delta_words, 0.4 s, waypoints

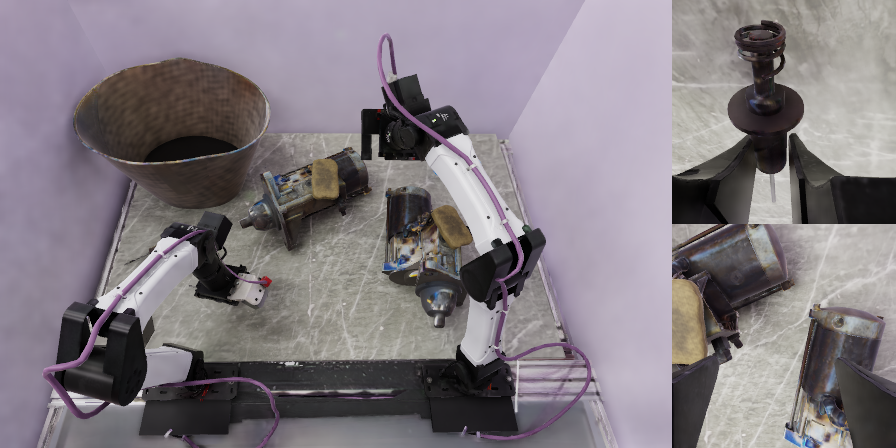R 132 683 599, -12 75 65, 99 8 9, 88. L -235 892 344, 24 97 -8, -29 -1 -96, 23. Camera 960, 3 86 52, 100 -3 0

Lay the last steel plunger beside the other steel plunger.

R left 50 down 10 near 20 tipaway 3 cw 2 open 1 L left 110 away 50 ccw 29 close 15
